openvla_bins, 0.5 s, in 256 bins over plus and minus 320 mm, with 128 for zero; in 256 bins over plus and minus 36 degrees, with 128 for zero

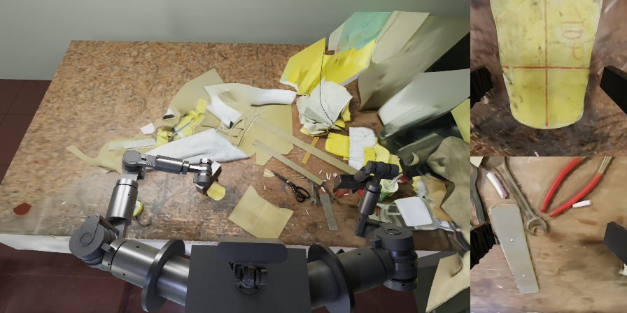R 582 184 1414, -2 46 89, 100 4 0, 96. L -135 173 1491, 1 48 88, 55 -73 40, 96. Camera 1419, 0 -48 -88

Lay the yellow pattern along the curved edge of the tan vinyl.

128 128 128 128 128 128 255 128 130 132 128 126 127 255
